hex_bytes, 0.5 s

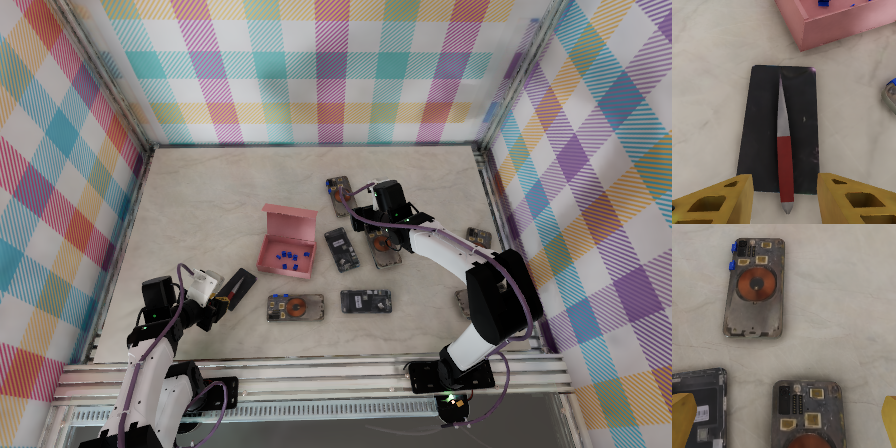R 125 838 548, -18 71 68, 96 -1 27, 92. L -278 899 321, 35 71 61, 87 -1 -49, 31. Camera 965, 2 86 52, 100 -2 0

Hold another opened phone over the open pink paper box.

93D739A53807819805009800800800800800800A84
